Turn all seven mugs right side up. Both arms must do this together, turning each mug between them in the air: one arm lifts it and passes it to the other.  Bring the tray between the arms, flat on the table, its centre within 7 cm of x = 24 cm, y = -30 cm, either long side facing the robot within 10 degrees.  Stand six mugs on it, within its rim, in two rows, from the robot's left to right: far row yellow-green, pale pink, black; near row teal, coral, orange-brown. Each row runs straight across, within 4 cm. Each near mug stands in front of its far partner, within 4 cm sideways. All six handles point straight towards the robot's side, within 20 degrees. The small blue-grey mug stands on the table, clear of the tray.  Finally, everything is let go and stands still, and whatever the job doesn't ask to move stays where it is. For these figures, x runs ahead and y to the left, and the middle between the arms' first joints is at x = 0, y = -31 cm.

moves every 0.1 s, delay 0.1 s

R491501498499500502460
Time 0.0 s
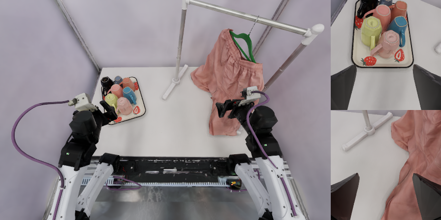C561 R564643339471516594595509528083 L425648333482537591592473529083

R482503496497500503460
R469505493495500505460
R465506493494502508485
R471506495493506508490
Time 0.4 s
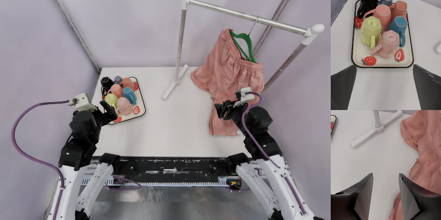C561 R556644337464517592593512535036 L425648333482537591592473529083

R474505498493509509500
R474504499493510510500
R470501498493510511500
R479495500496510510500
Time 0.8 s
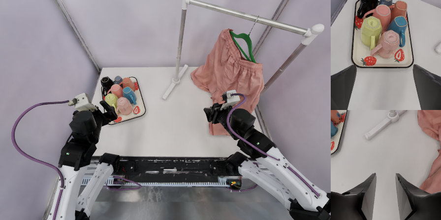C561 R543649333461525589592519535031 L425648333482537591592473529083

R478491502497511511500
R474486503497511514500
R464485502497510516500
R470484503498508514500
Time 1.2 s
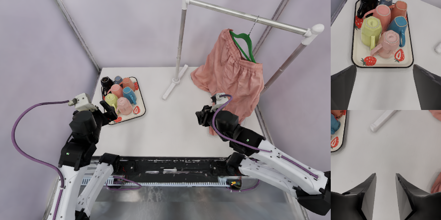C561 R534653331463532587592525529031 L425648333482537591592473529083

R470486505497509515500
R469486506496509516500
R460486504495509518500
R466484503496507516500
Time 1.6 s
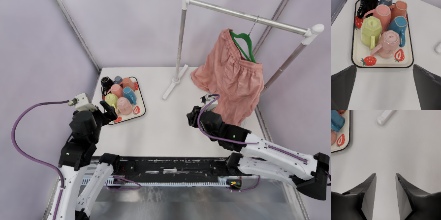C561 R524657331465538586592532523031 L425648333482537591592473529083

R466488504495508516500
R465489505494509517500
R457491505492509518500
R464492504494507515500
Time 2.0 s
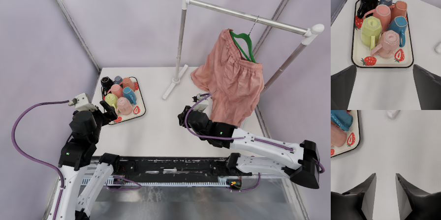C561 R513659331465543584589542516031 L425648333482537591592473529083

R465493504493508515500
R463492504493508516500
R454493504491508517500
R463495503493506513500
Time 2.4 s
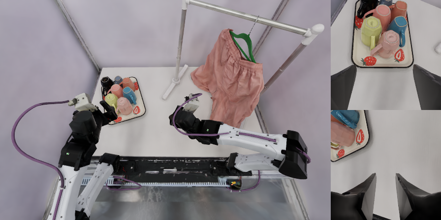C561 R502662331465547581586551507031 L425648333482537591592473529083

R463497502492506513500
R461497501491506514500
R453498500489505515500
R462500499490504512500
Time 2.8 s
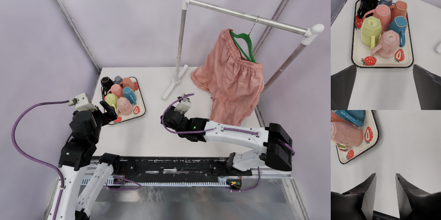C561 R491664333465551579581558498031 L425648333482537591592473529083

R463502498490504512500
R461501498489504512500
R453502498488504514500
R461501497490503511500
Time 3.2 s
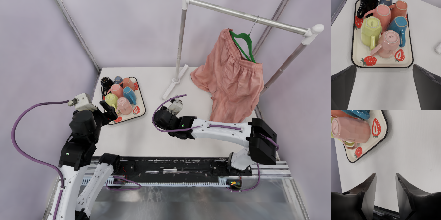C561 R480668333464556575575565488031 L425648333482537591592473529083

R462504497489504511500
R460502497489504512500
R453502498487505513500
R462502497489503510500
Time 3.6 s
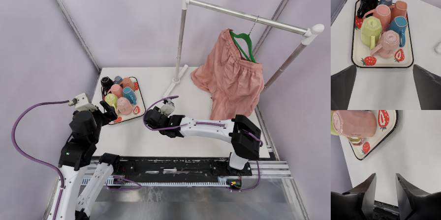C561 R469671333461560570569569479031 L425648333482537591592473529083

R463504496489503510500 L498498499
R462503496488504511500 L496496498
R454504497487504512500 L495494497
R462503496489503510500 L496493497
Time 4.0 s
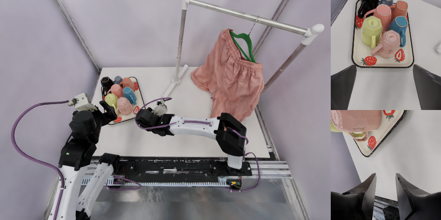C561 R459675334458564564562572469031 L424649333481537591591473531083

R463506495489503510500 L495487496
R462505495488504510500 L493482494502503501500
R453504497487504512500 L490476493502503501500
R463502497490503509500 L495479494502504501500
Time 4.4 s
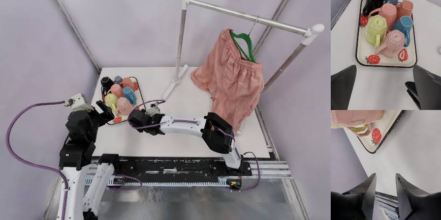C561 R448679334455567559555573459031 L421648331478539590590472534083

R467509498490503508500 L499480495502507502500
R468512500490503507500 L499483496501508502500
R464510502491503508500 L498483496500507502500
R468517505493502506500 L498483497501506502500
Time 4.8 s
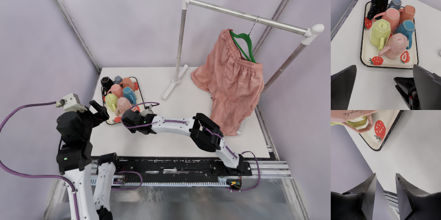C561 R437684335452569554549573451031 L417644329476538589589471536083

R477519506495501504500 L505486500501509502500
R481515508497501503500 L506489500500509501500
R483508509498501503500 L504490500500507501500
R483502509499501504500 L505489501501506502500
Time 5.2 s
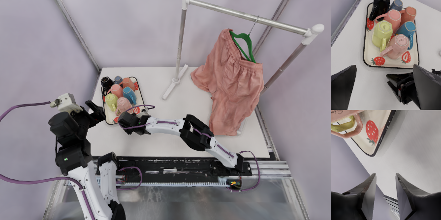C561 R431693336452571551548570447031 L415642328478538590589471534083

R487500509500501504500 L506491502501506502500
R490500509500501503500 L505492502501505502500
R491500509500501503500 L503491501501504502500
R490497510500501504500 L503491501502504502500
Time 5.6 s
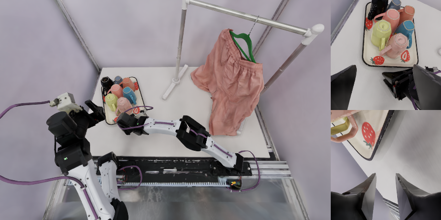C561 R429697337451571550548570447031 L416641328480539590590471532083

R491496511500501504500 L502492501502503502500
R491495512501501504500 L501496501
R491494512501501504500 L501497501
R492493511501501504500 L500497501
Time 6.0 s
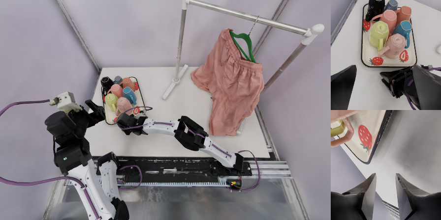C561 R428700337451572550548570446031 L417640328482537591592472529083

R493491509501501504500 L499498501
R493489508501501504500
R493487508501501504500
R493488508501501504500
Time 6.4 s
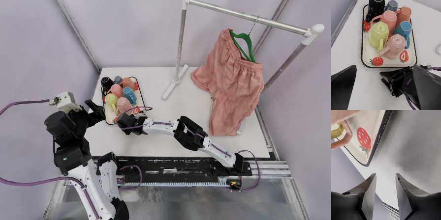C561 R427700338451572550548569446031 L417640328482537591592473529083

R494488508501501504500
R496491507501501503500
R498495505
R499497503
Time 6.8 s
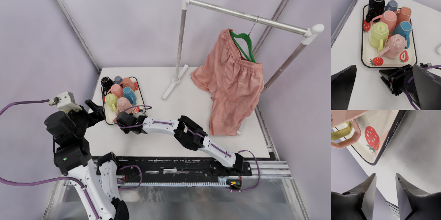C561 R426698339450570550545571446031 L417639328482537591592473529083

hold
hold
hold
hold
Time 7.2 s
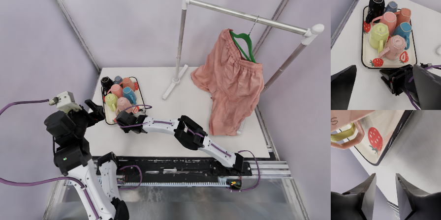C561 R426697340449570551545572446031 L416639328482536591592473529083

hold
R498502501
R497504503
R496505504
R497506504
R498506506
R499505505
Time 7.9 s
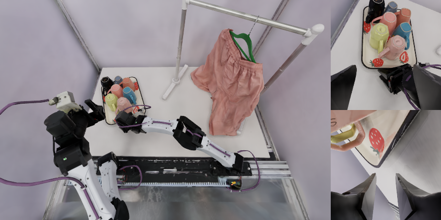C561 R424698341448569551544573447031 L416639328482536591592473529083

R500506506
R500508505
R501508504499499497500
R501510503499499497500
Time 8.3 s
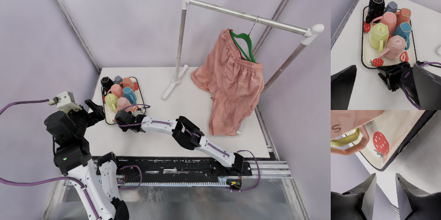C561 R422699343447568552542573447031 L416639328482536591592473529083

R502511503499499496500
R502511503499499496500
R501511503499499496500
R502512503499499496500
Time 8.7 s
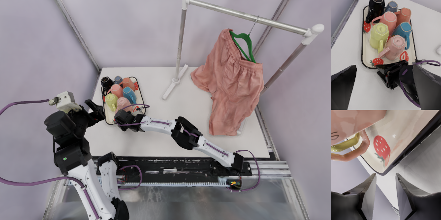C561 R421700344447568552542573446031 L416639329482536591592473529083

R502511502499499496500
R502512502499499496500
R501512503499499496500
R501511503500499496500
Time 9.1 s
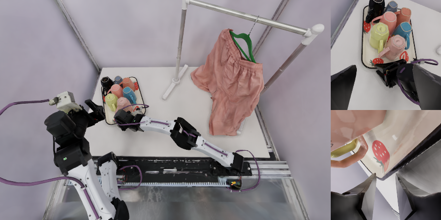C561 R419702346447568551542573446031 L416639329482536591592473529083

R502512503500499496500
R503513503499499495500
R502512503499499495500
R503515503499499495500
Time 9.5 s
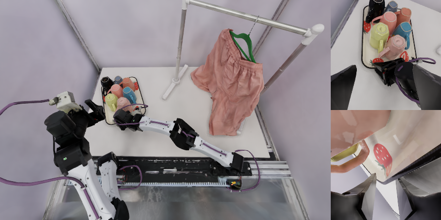C561 R418703347447567552541574446031 L416639329482537591592473529083

R500500500500500500500
R500500500
hold
R501500500
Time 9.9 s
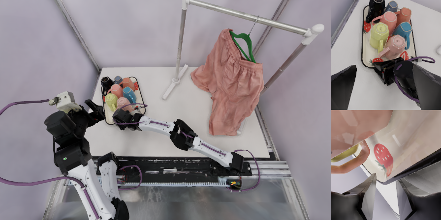C561 R417703347447568551542573446031 L416639328482537591592473529083

hold
R502502499500500500470
R503504498500500499470
R503503499501501500480
R504502499503499499487
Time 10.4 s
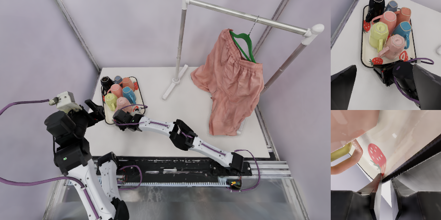C561 R417705346447569550540572444014 L416639328482537591592473529083

R505502499503499499488
R505502499502498498488
R504499498502498499490
R503495498
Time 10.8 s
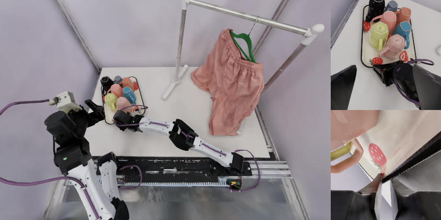C561 R417704346446567551539574445013 L416639328482537591592473529083

R505492495502498501490
R506488493502498502490
R511486487502497503490
R516484481501497504490
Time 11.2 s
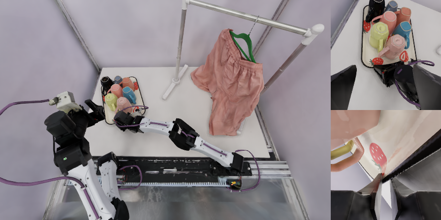C561 R418704346445565553539576448013 L416639328482537591592473529083

R524485472500496503490
R530485464499495502490
R526485465501494499492
R527487460501492497493
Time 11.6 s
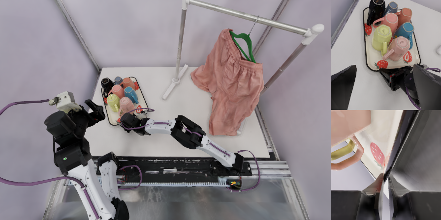C561 R426704344444562555532577446007 L416639328482537591592473529083

R528488455501490496494
R527489455501490495495
R530489451501489494495
R531490449502488494496
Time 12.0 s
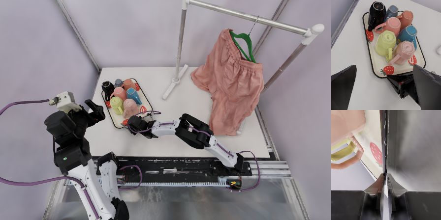C561 R436704340444562555531577445005 L416639328482537591592473529083

R528490451502488495496
R530491449501487495496
R531491450501486496496
R528491454501486497496
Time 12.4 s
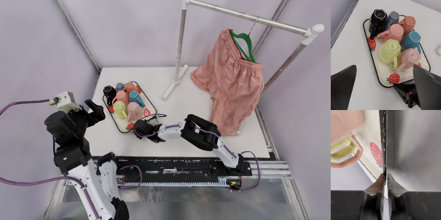C561 R445703333444563553536577447005 L416639328482537591592473529083

R531491453501483497496
R532491453500480498496
R529491456501479498496
R533492456500476498496
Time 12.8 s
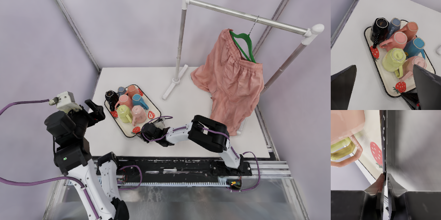C561 R455703326442564550540576450005 L416639328482537591592473529083

R535492459500474498496
R533492461501475499496
R537493461501473498496
R538494461501473498496
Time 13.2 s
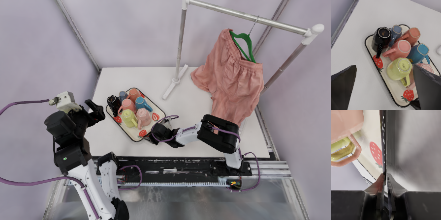C561 R466703322438565543547575454005 L416639328482537591592473529083

R535494463501473499496
R539495463501472499496 L502500500500501500500
R541496464501471499496 L503500500500502500500
R538496464500472499496 L504500500500503500500
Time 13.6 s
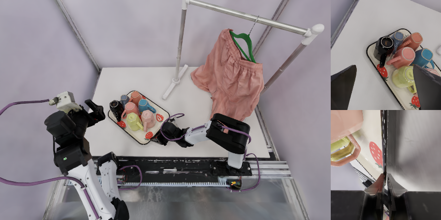C561 R477703319434566535553575459005 L416639328482537591592473529083

R541497464500471499496 L508501500500507501500
R543498464500471499496 L513502500501512502500
R542498464499472499496 L515503501501513502500
R545498465499471499496 L519504500501518503500
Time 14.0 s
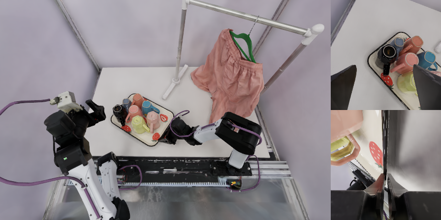C561 R489703318431567527558574466006 L417640329485537592593473526083

R547499466498471500496 L525502500502522504500
R541499466498473500495 L523501499502521504500
R543499466497473501495 L528503499502524504500
R545499468497474501495 L531505499502527504500
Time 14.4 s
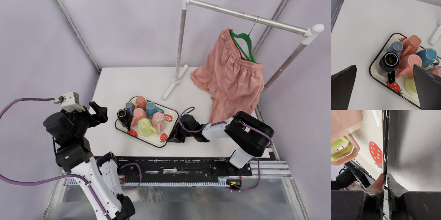C561 R500703318429568518563573474006 L421641329497535594596475512083

R547499470497474501495 L534506499502530504500
R548499469496474501495 L535507499502531504500
R544499469496475502495 L535507499502532504500
R541498469496476502495 L536507498502532504500
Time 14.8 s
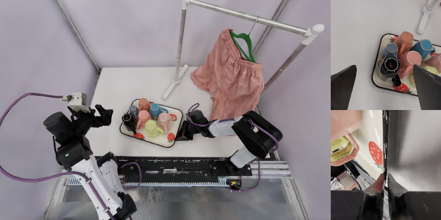C561 R512703320428569510566572481006 L428642330518534592597479489083

R539497470496477502495 L536507497503532504500
R537497472496478502495 L537507495503533503500
R535496474495479502495 L537507494503532503500
R533496475495480502495 L536506494503532503500
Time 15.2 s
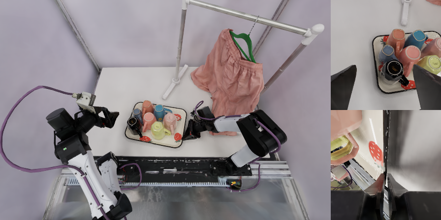C561 R522703321427569502568572488006 L435644331539534585592484464083

R530496476495481503495 L537505494503532503500
R529495477495482503495 L536505493503532503500
R527495478495483504495 L533503493503530502500
R524494479495485504495 L530500492504527502500
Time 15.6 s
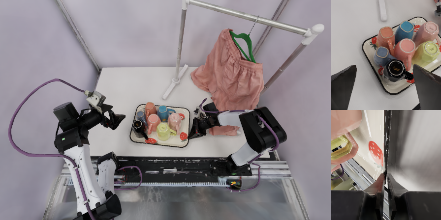C561 R530703322428569496569572495006 L443647332560536571579487440083

R519494479495487504495 L525496491504523501500
R515495481495489503495 L522492491505520501500
R511495482496491503495 L520489491506517500500
R509496484496492503495 L519489491505516499500
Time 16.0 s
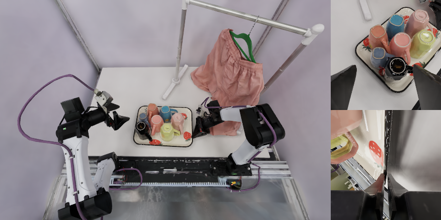C561 R535703324428568491569573499006 L448650333571539559567489426083

R509497485496493503495 L518490490504514499500
R508498488496495503495 L516489491504513498500
R507499489496496502495 L515489491503512498500
R506499488496497501495 L513488491503510498500
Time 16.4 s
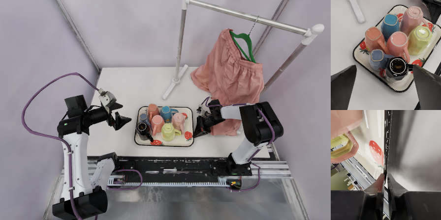C561 R537703324427567489567574500006 L451651333576539552559492420083

R505499487496497501495 L511487491503508497500
R505499487497497500496 L510487491503506497500
R505499487497497500496 L509487491503505496500
R505499487497497500496 L509487491502505496500
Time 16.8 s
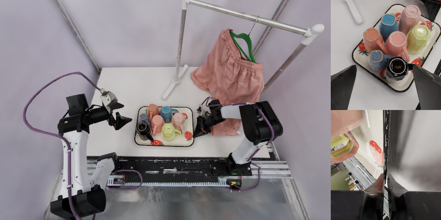C561 R537703324426566489567574499006 L452651333577540550557493418083

R505499487497497500496 L509487491502505496500
R505499488497497500496 L508488492502505497500
R505499488498497500496 L506491493502504498500
R505499488498497500496 L503496495
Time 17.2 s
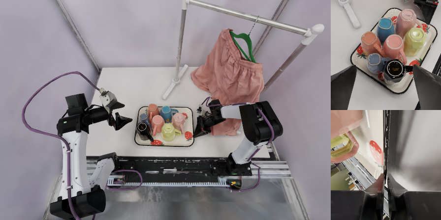C561 R537703324426566489567574500006 L453648332580537548554493416083

R504499488498497500496 L501500497
R504499488498497500496
R504499488497497500496
R504499488497497500496 L499501502
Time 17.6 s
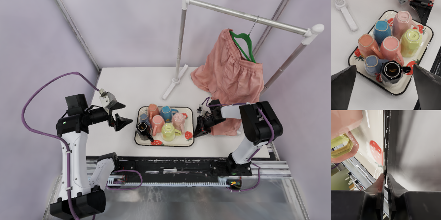C561 R537703324426566489567574500006 L454647330581536546552493415083

R504499489497497500496 L499501502
R503499489497497500496 L498501502
R503499489497497500496 L499501502
R503499489497497500496 L499501502
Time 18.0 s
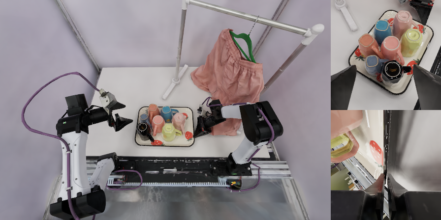C561 R538703324426566489567574500006 L454647330581536546552493415083

R502499489497497500496 L499501502
R502499489497497500496 L499501502
R502499489497498500496 L499501502
R502499489497498500496 L499501502
R502499489497497500496 L499501501
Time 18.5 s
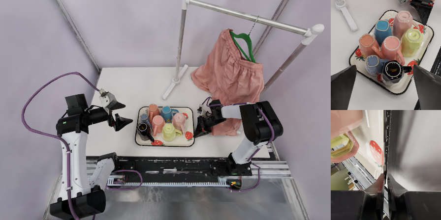C561 R538703324426566489567574500006 L454647330581536546552493415083

R502499489497497500496
R502499489497497500496
R502499489497498500496
R501497489497497500516
R499496489497497500516
